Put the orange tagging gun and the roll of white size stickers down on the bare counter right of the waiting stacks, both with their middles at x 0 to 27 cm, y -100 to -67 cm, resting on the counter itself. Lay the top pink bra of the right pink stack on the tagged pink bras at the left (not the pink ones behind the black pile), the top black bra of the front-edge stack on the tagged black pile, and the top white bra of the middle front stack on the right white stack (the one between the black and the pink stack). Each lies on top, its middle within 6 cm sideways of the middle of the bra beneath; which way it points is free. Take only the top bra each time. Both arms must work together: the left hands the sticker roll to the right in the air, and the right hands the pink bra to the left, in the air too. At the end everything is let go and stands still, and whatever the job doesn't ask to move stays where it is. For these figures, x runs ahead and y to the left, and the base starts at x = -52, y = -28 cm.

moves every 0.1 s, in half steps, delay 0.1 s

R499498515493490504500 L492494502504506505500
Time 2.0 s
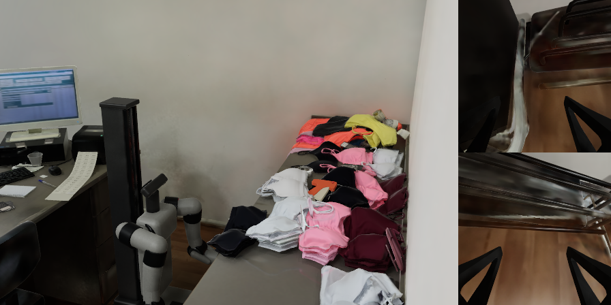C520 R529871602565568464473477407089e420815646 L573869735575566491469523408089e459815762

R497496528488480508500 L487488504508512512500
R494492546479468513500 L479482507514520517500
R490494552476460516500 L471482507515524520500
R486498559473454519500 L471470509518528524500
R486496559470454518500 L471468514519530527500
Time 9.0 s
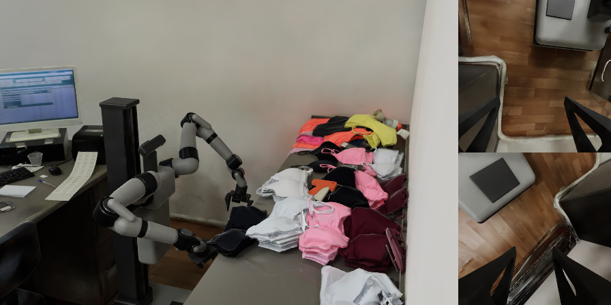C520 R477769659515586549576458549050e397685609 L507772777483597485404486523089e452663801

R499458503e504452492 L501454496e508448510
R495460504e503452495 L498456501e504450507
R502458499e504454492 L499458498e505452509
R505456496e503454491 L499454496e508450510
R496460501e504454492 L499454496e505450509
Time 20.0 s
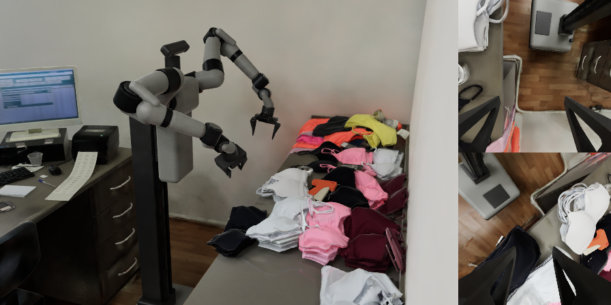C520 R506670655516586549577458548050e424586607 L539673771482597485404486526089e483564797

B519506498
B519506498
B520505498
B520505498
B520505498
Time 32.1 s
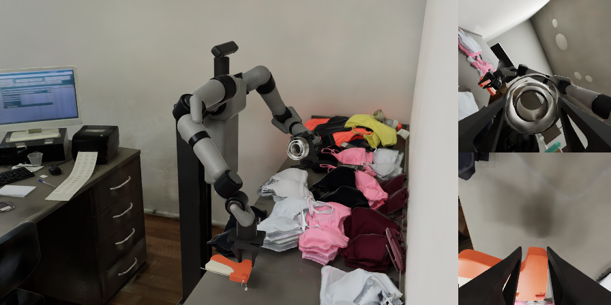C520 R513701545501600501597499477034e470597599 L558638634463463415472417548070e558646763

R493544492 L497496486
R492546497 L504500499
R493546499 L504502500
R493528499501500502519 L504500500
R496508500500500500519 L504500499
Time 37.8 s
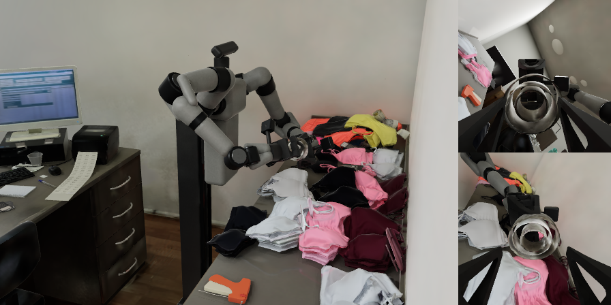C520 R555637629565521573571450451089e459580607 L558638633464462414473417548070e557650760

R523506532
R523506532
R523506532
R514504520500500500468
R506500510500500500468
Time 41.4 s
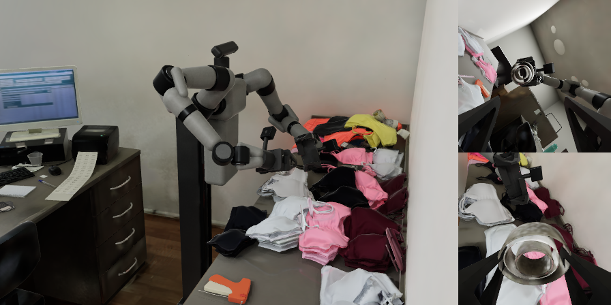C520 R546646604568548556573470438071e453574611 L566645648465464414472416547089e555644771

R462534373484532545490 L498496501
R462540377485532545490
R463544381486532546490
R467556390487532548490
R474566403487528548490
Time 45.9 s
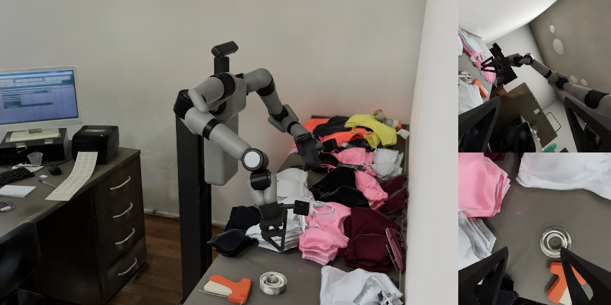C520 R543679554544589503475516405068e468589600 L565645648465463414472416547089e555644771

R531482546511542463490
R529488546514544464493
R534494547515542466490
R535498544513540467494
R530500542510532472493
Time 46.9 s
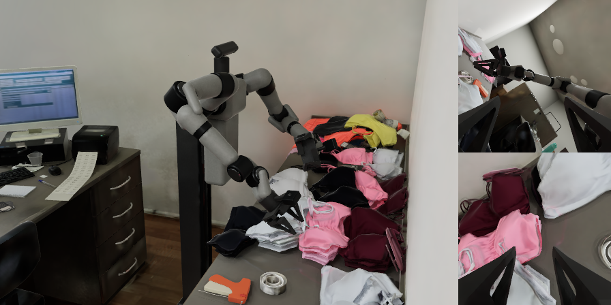C520 R554678567572568487448541426050e463586603 L565645648465463414472416547089e555644771

R497500503
R497500503
hold
hold
R501496504
R501496504
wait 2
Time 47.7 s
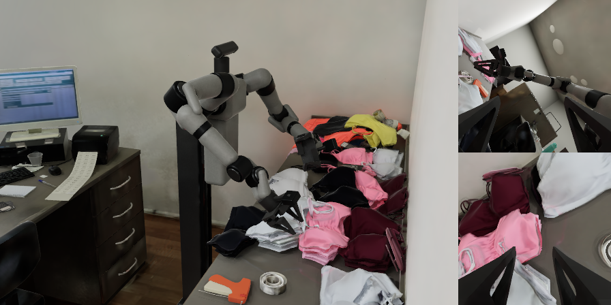C520 R554678568573567487447542426050e463587603 L565645648465463414472416547089e555644771

hold
R519520499
R535542497
R548562496500496500500
R549566498499494503500
R542554496
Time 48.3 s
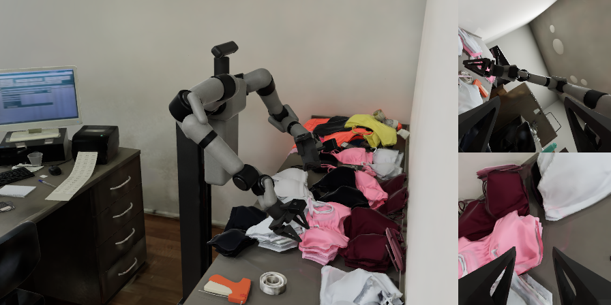C520 R561687566574566488449543426050e468594600 L565645648465463414472416547089e555644771

R535542501
R530536499
R528534495
R518524497499500503460
R505514502499500503460
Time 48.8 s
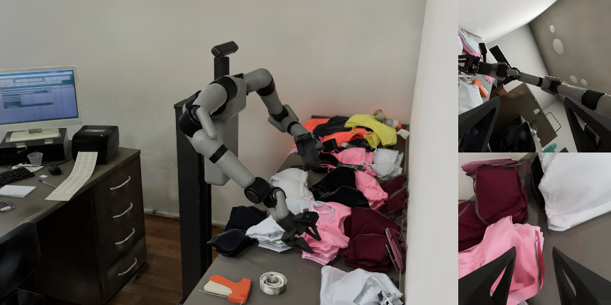C520 R570693565575565488450544425027e474603598 L565645648465463414472416547089e555644771

R496512500500500504463
R491514504500498504483
R493512505500498504490
R493512505500498504490
R495510504501500504490
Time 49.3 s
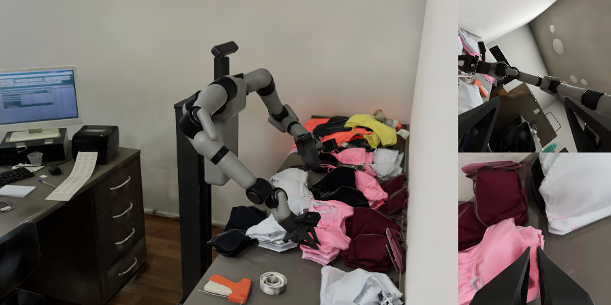C520 R570694565574566488450543425010e474604598 L565645648465463414472416547089e555644771

R495508504
R495506504
R497504503
R497504503
R497504503
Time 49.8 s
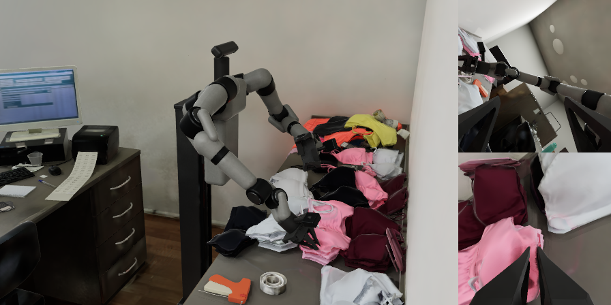C520 R569694565573567488449542425010e474603598 L565645648465463414472416547089e555643772

R499502503
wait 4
R503472507 L506488509501502491500
R508444514 L512480519501504482500
R514404520 L522468528502506473500
R527374515500498494491 L529462534503506469500
R540350519500498489491 L529454540502506462496
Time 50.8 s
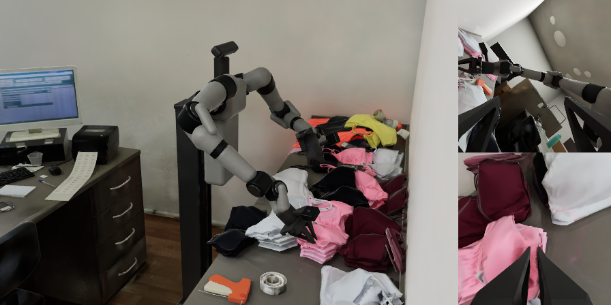C520 R568686569570571489447541426010e472598599 L568640652456470415462421548089e557638774

R539350521499498487491 L530452544504508457500
R538352526495494483491 L534452547506508457495
R538354526494490479491 L536450546504508457500
R536354531493488477491 L533448545504510457500
R535356533493488477492 L535448544504508457500
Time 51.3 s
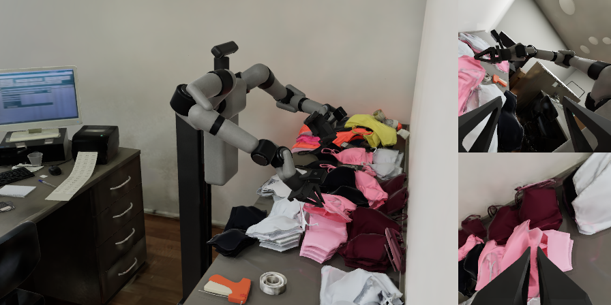C520 R574659580576565495456546423009e466586602 L576628663442490419440438550084e561623779

R537356539495486476492 L535444540504508457500
R538356541494486474492 L535446538504508457500
R536360546490480487492 L534440532504508457494
R536364552486472497492 L538440530504506455494
R539364555484466502492 L534436525504506455494
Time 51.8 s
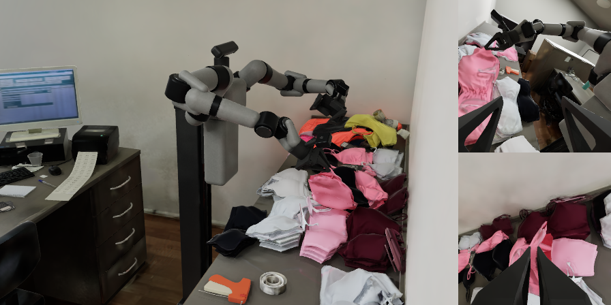C520 R580634593579560507473546415009e465579605 L584615671437516424425462554078e563609781

R539374564485464506492 L532434521504508457500e508460493
R536380563484464509492 L533428517503508458500e510462487
R537380569484462509492 L533426513503508458500
R532382575483456500492 L525432507501508461500
R528386575483452494492 L524434506500506463500
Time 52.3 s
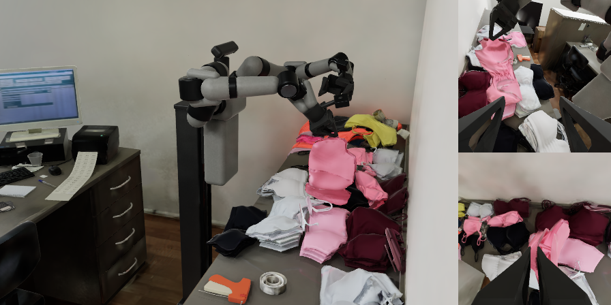C520 R587612611565572525500533406009e475578603 L592600676443541429419488558075e564600779

R518394572483448490492 L519446505501506471495
R516398571481446486492 L517454504499506477495
R500412575481444486492 L509472501499504487500
R488422578482442488492 L502486499
R475440572488440487492e490476508 L502494499e494482502
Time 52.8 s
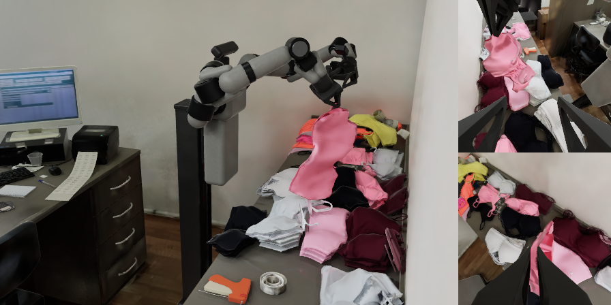C520 R587594631549574546550519416009e485578603 L594592677447550431421500561070e565594776

R471450561496442484492e471472507 L502496499e493480503
R460456551497442482492 L502494499
R456456541496442480492 L503492501
R451470539498444484492 L503496501
R448478538497446486492 L503494501
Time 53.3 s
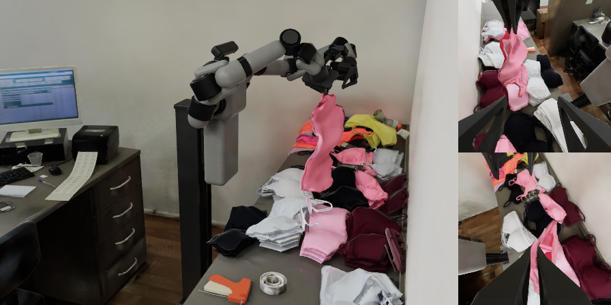C520 R579590644530569565584513447009e482577603 L594592677447550432421500562070e565593776

R454478531497456486492
R460478525497464486492
R477480512496480491492 Le493484505
R488482503496492495492 Le493486505
R494480500496498495492
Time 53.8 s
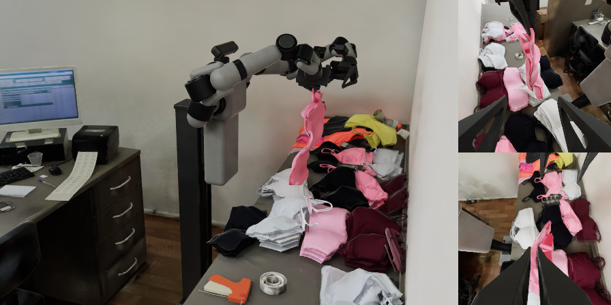C520 R572590649517568571594509468009e479577602 L594592677446550432421500562070e564592776

R494480500496498495492 L502496499
R496480500496498495492
R496480500498496494492
R496482500498498494492
R497488499
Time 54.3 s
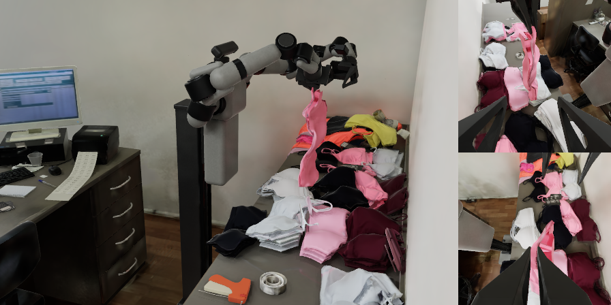C520 R571588649518568571595507469009e478577602 L594592677447550432421501562070e564591777

R498494501
R499496503
R500496500
hold
hold
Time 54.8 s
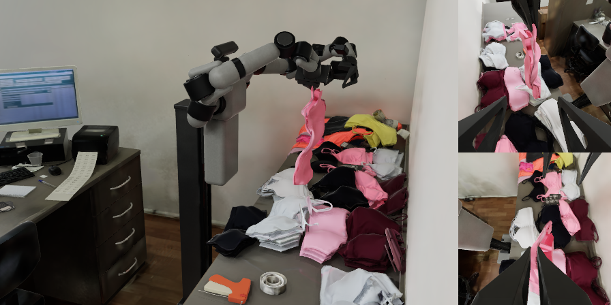C520 R571588649518569570595506469009e478577603 L594592677447550432421500562070e564591777

hold
hold
hold
hold
hold
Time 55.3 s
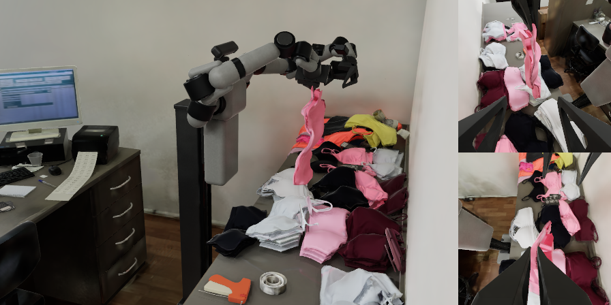C520 R571588649518569570595506469009e478577603 L594592677447550432421500562070e564591777

hold
hold
hold
L485512480
L469528461
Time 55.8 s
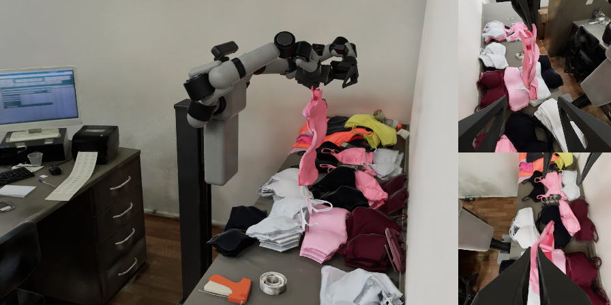C520 R571588649518569571595506469009e478577603 L595592676448550431420501560070e564592776

L452540444
L448544441
L455540447
L460532454
L466528458
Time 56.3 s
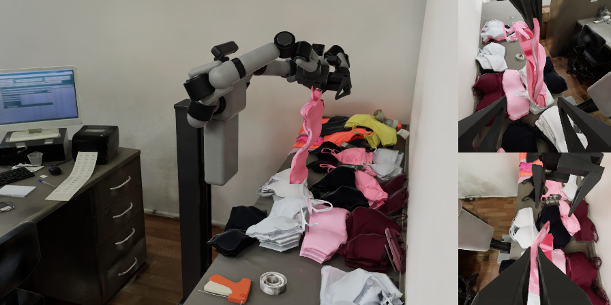C520 R571588649518569571595506469009e478577603 L585601664448550431420501560070e566595774

L464530458
L475518476500502500460
L490508491500500500460
L500502500502500499460
L498500501502500499465
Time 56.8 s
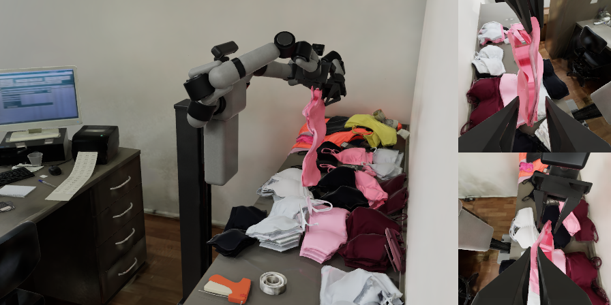C520 R571588649518569571595506469009e478577603 L580605658447549431421501561020e568597771

L498500501502500499481
L498500501500500500491
L498500501500500500492
L498500501500500500492
hold
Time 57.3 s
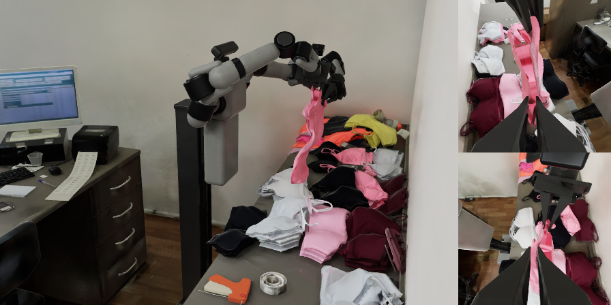C520 R571588649518569571595506469009e478577603 L580605658447549431421501561010e568597771

hold
hold
hold
hold
hold
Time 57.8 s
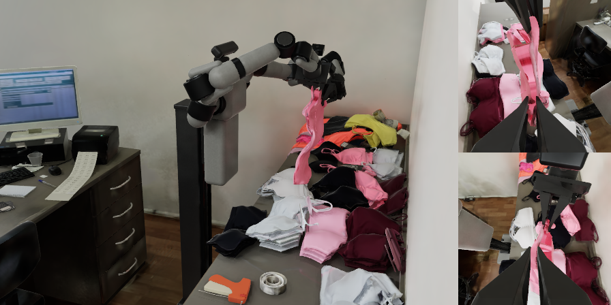C520 R571588649518569571595506469009e478577603 L580605658447549431421501561010e568597771

hold
hold
hold
hold
hold
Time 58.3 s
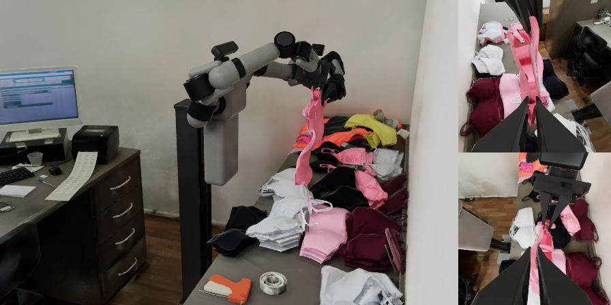C520 R571588649518569571595506469009e478577603 L580605658447549431421501561010e568598771

R501498502500500500540
R501498502500500500540
R500498500500500500534
R500498500500500500514
hold
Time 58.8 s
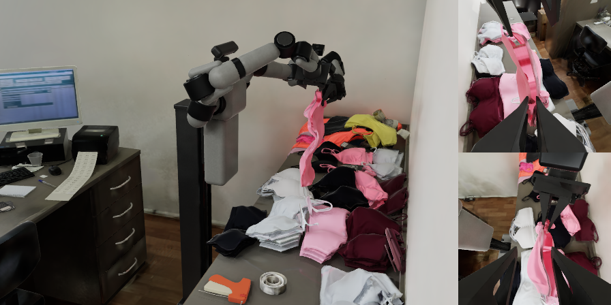C520 R571588649518569571595506469048e478577603 L580605658447549431421501561010e568598771

hold
hold
hold
R494480479500510500500
R488464460500522500500
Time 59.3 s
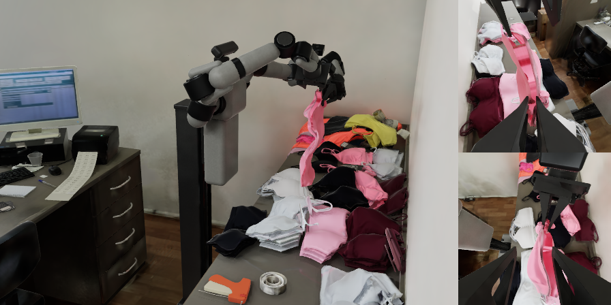C520 R570586648520568571594507467048e472574605 L580605658447549431421501561010e566597774

R469470433500534500500 L513496523501488502492
R454488417501540502500 L526494543500474506492
R433532413505540507500 L542492574502458510492
R422562419507538508500 L552496591503450512492
R415582418508540510500 L555502605503444514492
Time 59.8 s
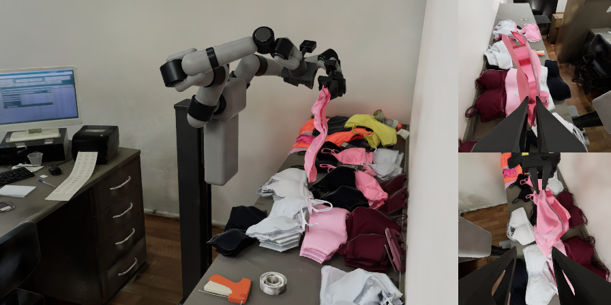C520 R558588632537566566582510444048e455566614 L587604670463547420408496540010e557590783

R416574419506540509500 L553506610503442514492
R414568425505538507500 L547512613503440514492
R415566428506536504500 L544516616503440514492
R416570430507536506500 L538526616504440516492
R416572430505534507500 L534524616503440514492
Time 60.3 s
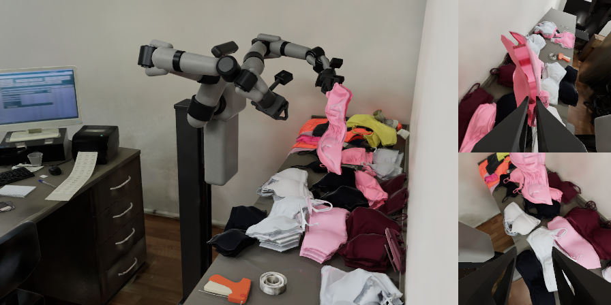C520 R538607614553563557560521422048e437559632 L598609698501546411402481489010e530569794

R415576433503534507500 L531520608502442510492
R414580431505536507500 L530526607502442510492
R413584434506536509500 L529538600499452509492
R413588438506536509500 L528544597495462509492e467498498
R415590444506536509500 L529552594494466507492e484508504
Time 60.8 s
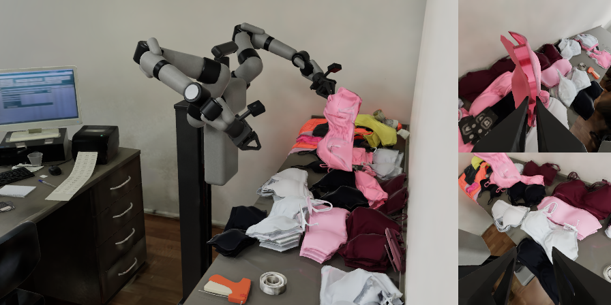C520 R518627600565562544534529410048e433559641 L605619724534548420419471448010e513559791

R414592446506536509500 L535554592495468504492
R415592448506534509500 L534548590493468505492
R413594449508534510500 L536554600492464507492
R416594452510532509500 L533550605491462510492
R424594455509532507500 L534540607491462510492
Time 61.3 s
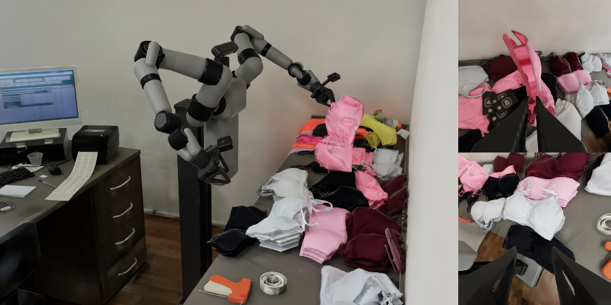C520 R496650586572563527504536407048e435561638 L613632747554546430439464429010e513561792

R427598458509536507500 L535536609491462510492
R429602462510540509500 L535538609490462508492
R441604470509532507500 L533542605490464506492
R449606475509524505500 L531546600490466506492
R469594487507518506500 L530554596490468506492
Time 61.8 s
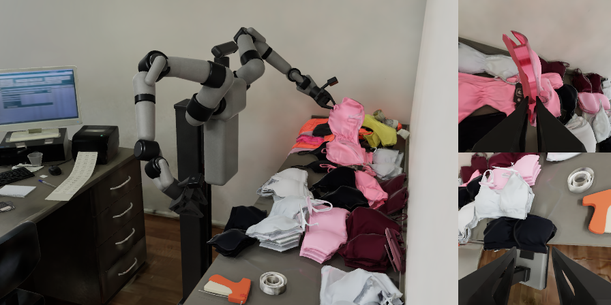C520 R479674577576565509474542413048e441568626 L622641775571546447468454417010e518565793

R481580497507516506500 L531558593490468506492
R494544500503508503500 L529570588488480507492
R494518502 L526578580485492506492
R496502500 L522584571484496504492
R494502500 L521582558484498504492
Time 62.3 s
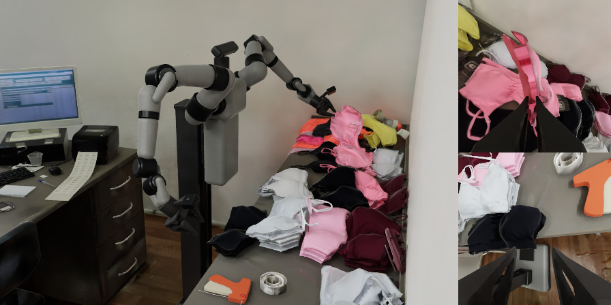C520 R478684576575566507468544416048e446574618 L629660801577546456486445418010e530576795

R494502500 L517576543487500505492
R494500500 L513568538489500504492
R494500500 L513562532488500503492
R496500500 L512562530488500503492
R496500500 L510564526487500505492
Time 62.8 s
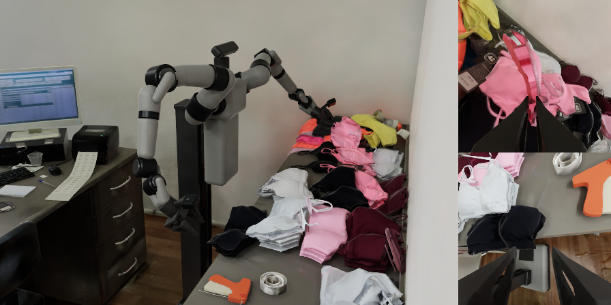C520 R478684576575566506468544416048e447574618 L632675811576545454488439421010e540589796

L510562524489500504492
L504540509492502501537
L497520497496502501537
L498504490498502501530
L500498494497502499509
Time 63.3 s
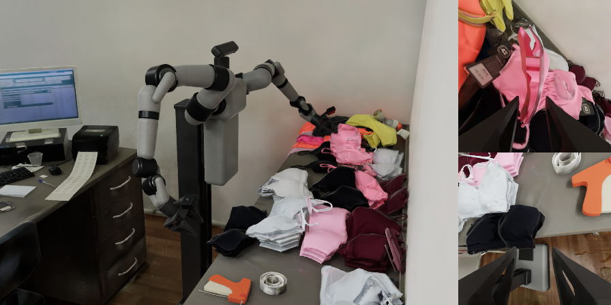C520 R478684576575566506468544416048e447574618 L632683815576544452490435424044e544600796

L501498493
L501498493
L502496495
L502496495
L501498497
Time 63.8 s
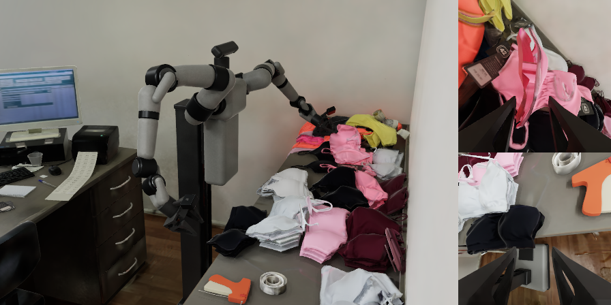C520 R478684576575566506468544416048e447574618 L633683814576544452490435425045e544600796

hold
hold
hold
hold
hold
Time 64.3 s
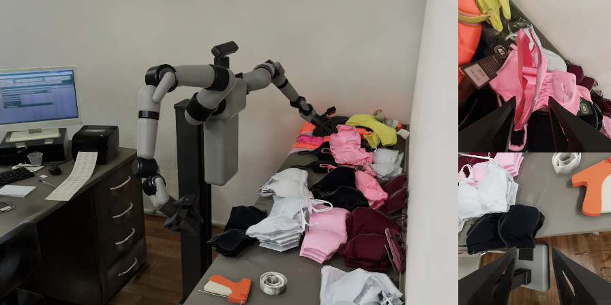C520 R478684576575566506468544416048e447575617 L633683814576543451489435425045e544599796

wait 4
R520514496500496500500 L479486513
R540528493500490500500 L460474525
R565544489502484499500 L447458530503502501500
R582546484501482497500 L451442528504504499500
R578544486501484497500 L451416507502512499500
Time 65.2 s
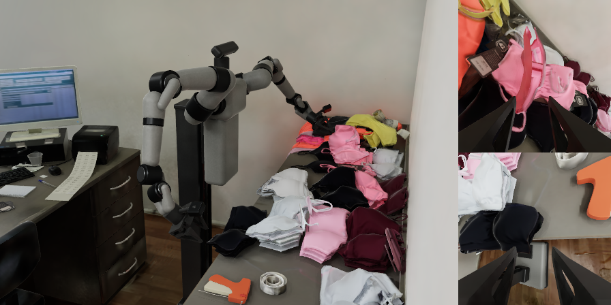C520 R486692574572568512474544414048e452580612 L624678817573544448488434426045e541592796

R567542495501486497500 L451398492501520497500
R549536500501492497500 L451384485501524497500
R541528501 L449386486502524499500
R538524502 L455408486503520501500
R538522502 L465424488502516499500
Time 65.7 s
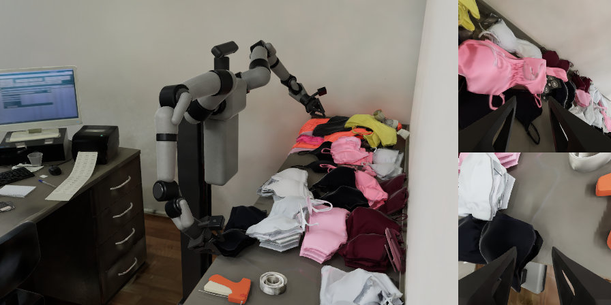C520 R496701573571568518480544413048e459588606 L613653813563544435473435429045e533576795

R527512502499500498460 L480458493500508500500
R515502500499500498460 L492484497
R512498497499500498464 L499500496
R510498498499500498484 L499500496
R508498503501500497490 L499500496
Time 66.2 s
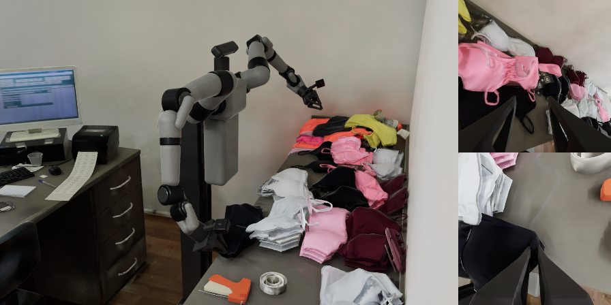C520 R499703573572567517480544412010e460590605 L610647813560544434470435430045e530571794

R508498503502500499490
R508500503502500499490
R507498501
R507498501
R504498500
